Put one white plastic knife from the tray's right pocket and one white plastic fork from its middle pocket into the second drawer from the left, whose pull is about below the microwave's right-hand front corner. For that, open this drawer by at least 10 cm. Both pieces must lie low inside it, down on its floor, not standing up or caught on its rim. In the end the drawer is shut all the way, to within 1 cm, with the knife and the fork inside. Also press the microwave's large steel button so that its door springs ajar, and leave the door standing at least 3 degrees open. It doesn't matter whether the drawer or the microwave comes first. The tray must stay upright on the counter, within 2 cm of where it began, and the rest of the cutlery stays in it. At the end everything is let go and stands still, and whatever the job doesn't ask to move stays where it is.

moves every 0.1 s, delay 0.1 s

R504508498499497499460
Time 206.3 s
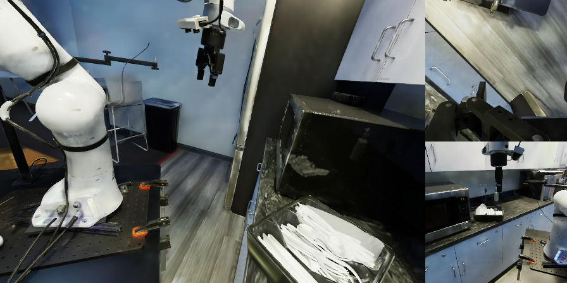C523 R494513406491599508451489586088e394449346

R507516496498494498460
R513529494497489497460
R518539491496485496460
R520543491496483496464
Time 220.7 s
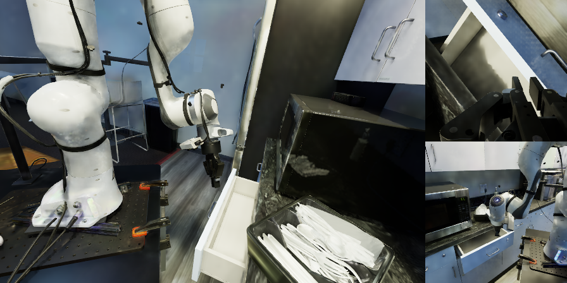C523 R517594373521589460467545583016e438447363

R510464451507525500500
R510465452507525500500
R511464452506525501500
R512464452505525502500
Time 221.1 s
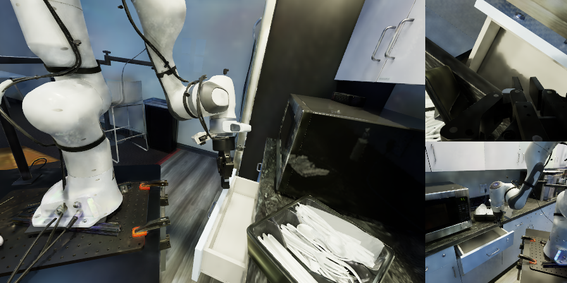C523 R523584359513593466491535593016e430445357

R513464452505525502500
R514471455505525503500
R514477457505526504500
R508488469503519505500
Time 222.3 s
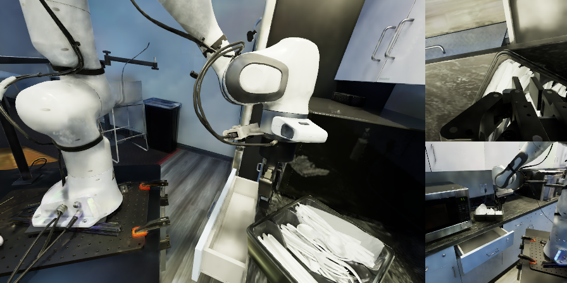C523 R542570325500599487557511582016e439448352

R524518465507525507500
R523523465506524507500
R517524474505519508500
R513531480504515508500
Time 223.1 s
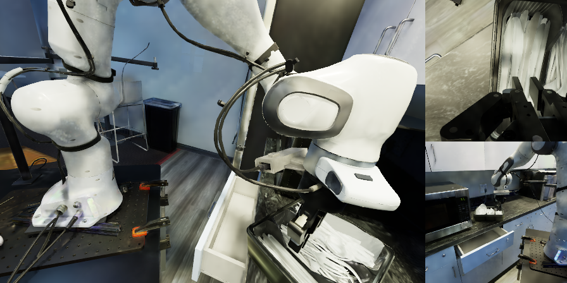C523 R553579307496600499580504560016e458456348

R499529504501503506500
R499526506501503505500
R498524506501502504500
R498520506501502504500
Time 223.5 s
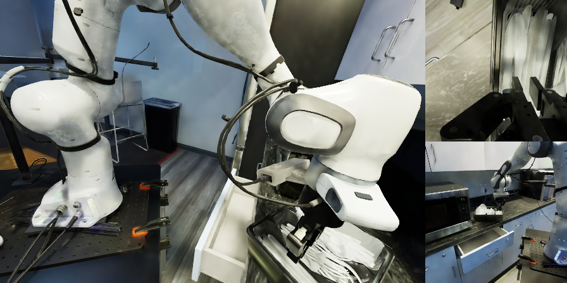C523 R554584306495600499580505559016e462458348

R497520506500502504500
R497520506500501504500
R497521507501501504500
R496519507501501504500
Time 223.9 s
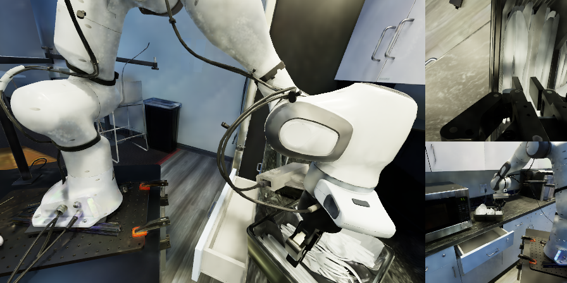C523 R554586306495600499581505559016e463459347

R496517507501501504500
R496514507501501504500
R496512508501501504500
R496511508501501504500
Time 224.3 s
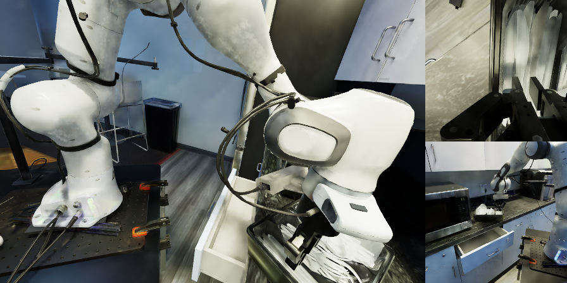C523 R554588306494600499581505559016e465460347

R496511508501501504500
R497510508501501504500
R497508506501501503500
R498504504
R498500502
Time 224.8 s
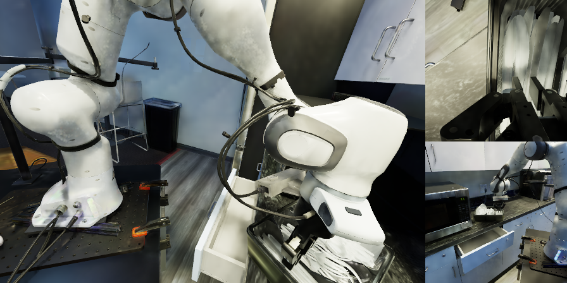C523 R553591308492600500580506559016e466461347

R499497500
R499496500
R499497500
R499499500
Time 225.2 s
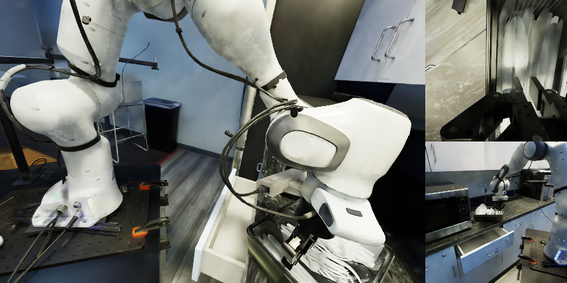C523 R553591308491600500581507558016e466461347

R498499501
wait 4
R501502495
R502504490
R504505488500499500500
R504508489
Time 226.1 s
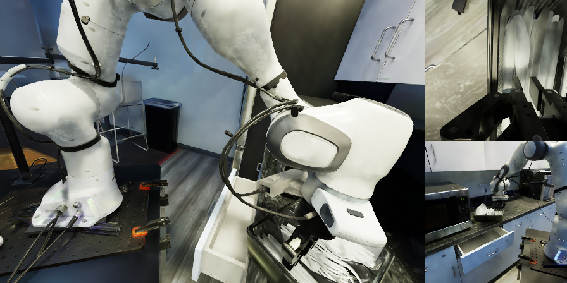C523 R553591307491600500582507557016e466461347

R505510493
R506511496
R506511497500497500500
R507510497500497499500
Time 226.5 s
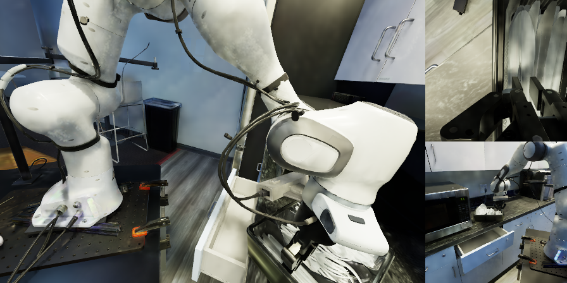C523 R552592306491600500582508557016e467462346

R507509496500497499500
R507509496500497499500
R507509496499497499500
R508509496499497498500
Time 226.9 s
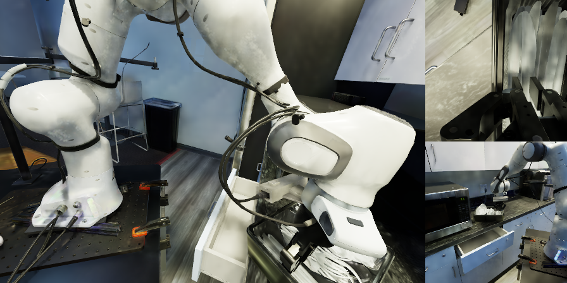C523 R552593306490599500582508557016e468462346

R508509496499497498500
R508509495499497498500
R508509495499497498500
R509509495499497498500
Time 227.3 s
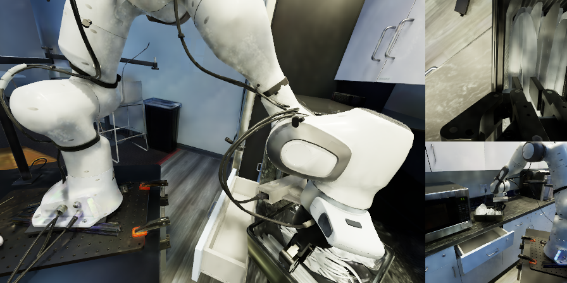C523 R552594306489599501582509557016e468463346

R509508495499497497500
R509507495499497497500
R509506495499498497500
R509506495500498497500
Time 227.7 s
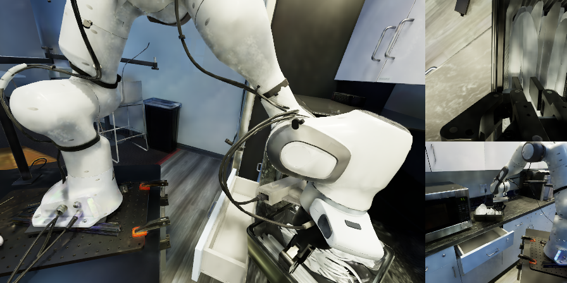C523 R552595306490599500582508557016e469463346

R507506496
R505504497
R502504498
R500503499
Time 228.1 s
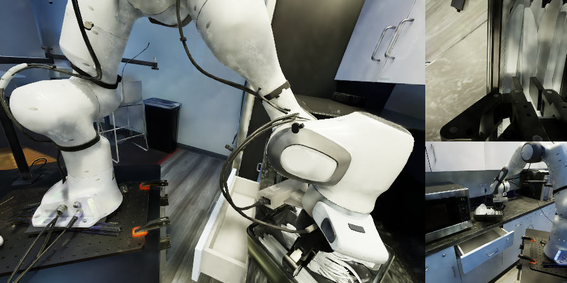C523 R554595305492600500581507558016e469464346

R499503499
R499503499
R499503499
R499503499
R499503499
R498503499
R498503499
R498503499
R498503499
R498501499
R498499499
R498498499
R498496499
R498494499499500501508
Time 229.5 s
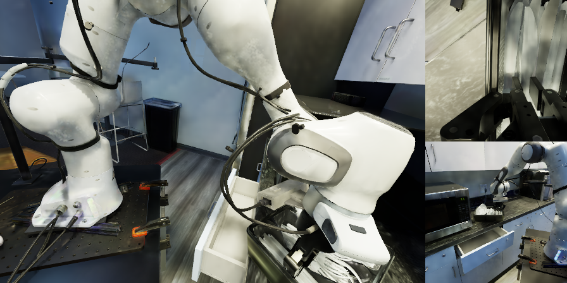C523 R555595305492600500581506558016e470464346

R498492499500500501508
R500491499501500499506
R501490499502500498500
R502489499503500497494
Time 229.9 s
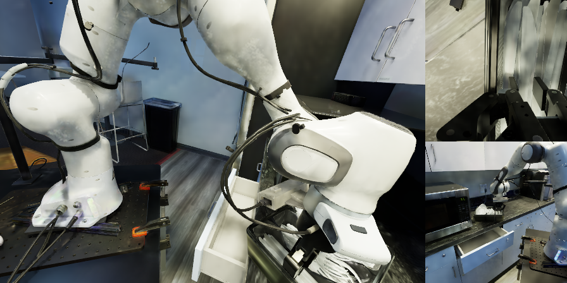C523 R555595305493600501581505559024e469464346

R503489499503500496494
R502489500502500497495
R502490502
R501490504
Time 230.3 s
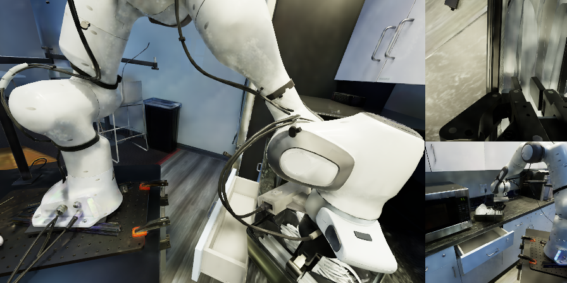C523 R556595303495600503581502559019e469464345

R501490505
R501490505
R501490505
R500490504
R500491503
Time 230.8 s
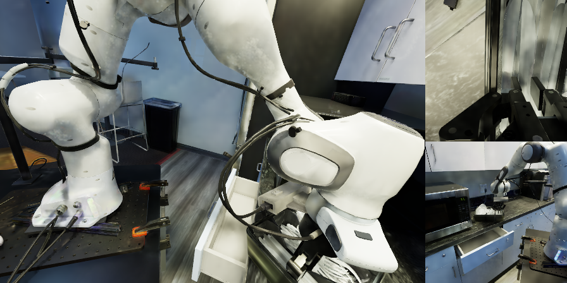C523 R556594304496600503581502559019e469463345

R498493503
R497496502
R495499502
R494501502
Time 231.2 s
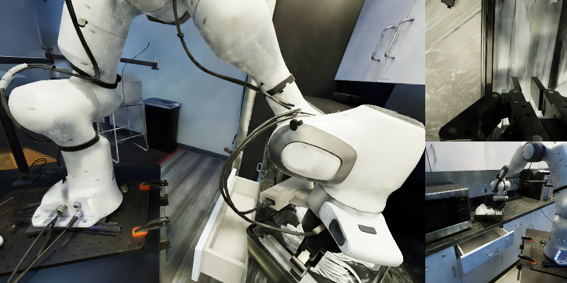C523 R557592304497600503581501559019e468463345

R494501502
R496501502
R498500501
hold
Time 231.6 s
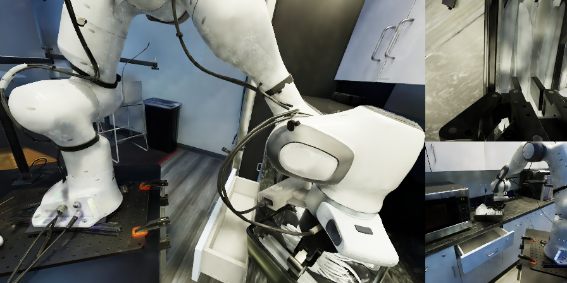C523 R556593304496600503581501559019e468462345

hold
hold
hold
hold
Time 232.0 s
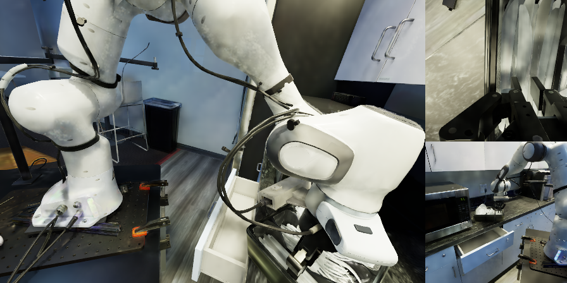C523 R555593305496600504581501559019e468462345

hold
R500501500
R500502500
R500503500
R500504500
R500505500
R500506499
R501507499
R501508499
R502508499
R502509498
R503510498
R503510498
R503511498
R504511497
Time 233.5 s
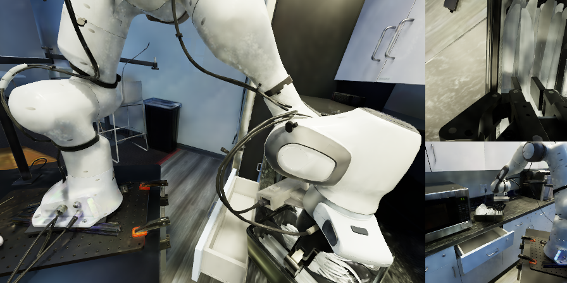C523 R555594305495600504581502559019e468463345

R504510497
R505509497
R505508497
R506507497
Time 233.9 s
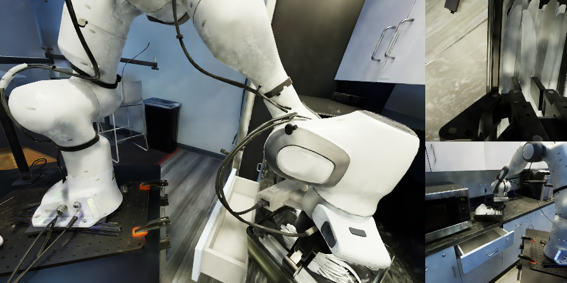C523 R554595305495600504581502559019e468463345

R506507497
R506506497
R505506497
R503505497
R502505498
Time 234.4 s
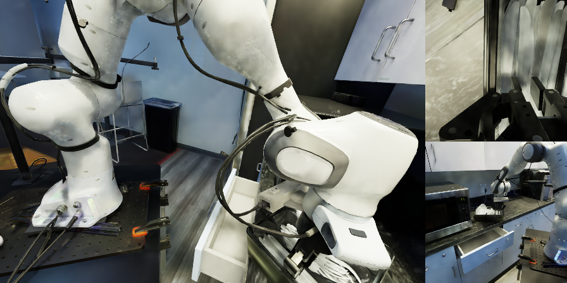C523 R556595305496600503581501558019e469463345

R500505498
R499504498
R498503498
R498503498
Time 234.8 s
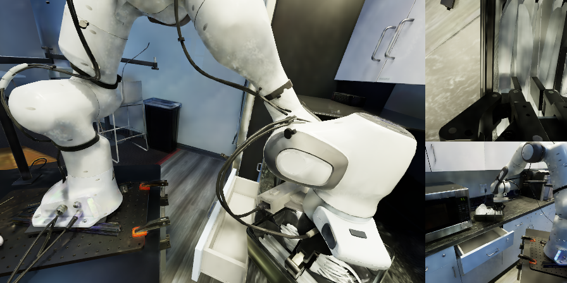C523 R556595305497600503581501558019e469463345

R498503498
R498503498
R498503498
R498503498
R498503498
R498503498
R498503498
R498503498500500500481
R498503498500500500481
R498503498500500501485
